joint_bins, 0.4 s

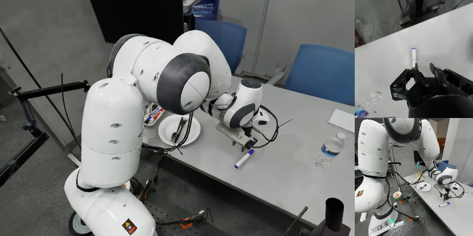R joints -10 24 -7 -125 3 150 0, 531 -170 85, -1 -1 -100, 32 95 -2, 46. Camera -69 -267 866, 58 40 -71, 50 -86 -8

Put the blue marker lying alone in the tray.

123 130 127 131 129 127 122 132
